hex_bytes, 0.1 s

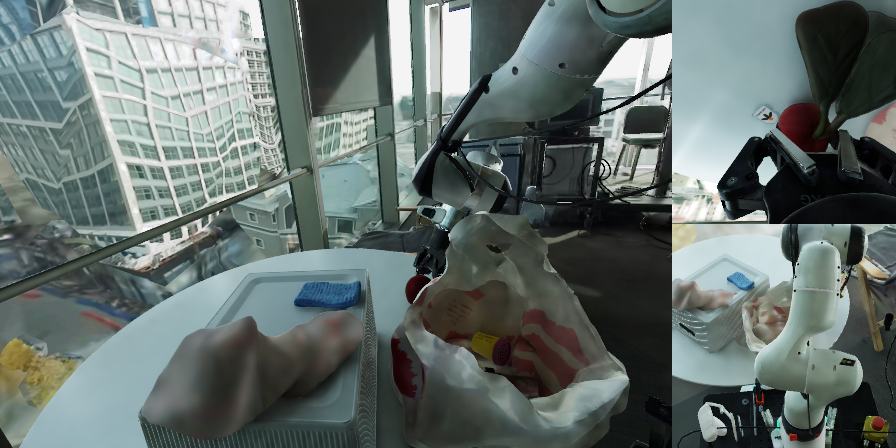R 162 440 686, -45 89 -10, 22 0 -98, 69. Camera 475, -4 33 94, 99 11 0

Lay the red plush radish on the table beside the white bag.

800800800800800800AD8
